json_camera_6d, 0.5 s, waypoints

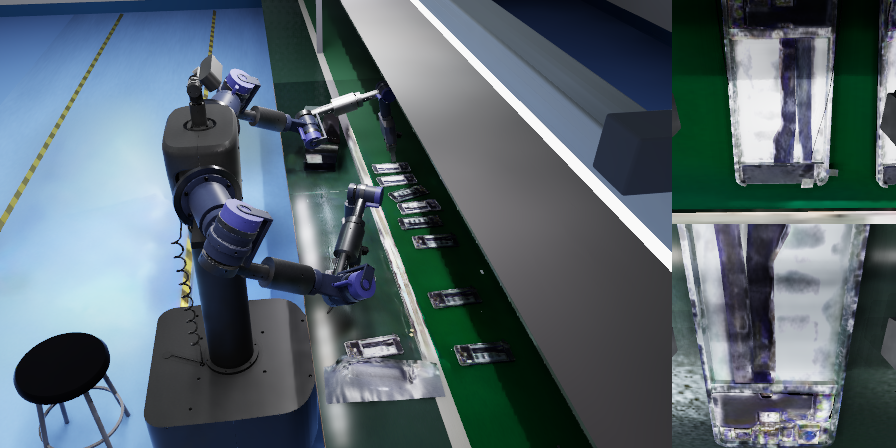R 51 158 2001, 0 83 56, 13 56 -82, 90. L 241 -310 2603, 16 80 58, 13 56 -82, 90. Camera 1289, 0 -83 -56
{"right": {"position": [0.051, 0.158, 2.001], "rotation": [0.991, -0.076, 0.108, 0.132, 0.557, -0.820], "gripper": 0.090}, "left": {"position": [0.241, -0.310, 2.603], "rotation": [0.978, -0.210, 0.013, 0.131, 0.562, -0.817], "gripper": 0.090}}

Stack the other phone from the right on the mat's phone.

{"right": {"position": [0.051, 0.135, 1.986], "rotation": [0.991, -0.080, 0.107, 0.133, 0.562, -0.817], "gripper": 0.090}, "left": {"position": [0.241, -0.310, 2.603], "rotation": [0.978, -0.209, 0.012, 0.131, 0.562, -0.817], "gripper": 0.090}}
